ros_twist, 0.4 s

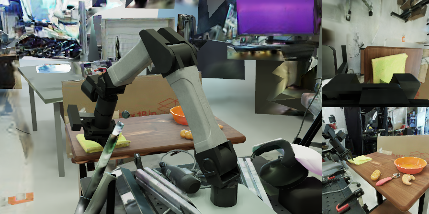R 432 208 22, 38 21 -90, 91 7 40, 30. Camera -768 369 501, 92 -26 -28, -27 -96 0

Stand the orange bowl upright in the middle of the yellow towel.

twist: {linear: {x: -0.001, y: 0.000, z: -0.002}, angular: {x: 0.00, y: 0.01, z: -0.01}}
gripper: {position: 0.030}
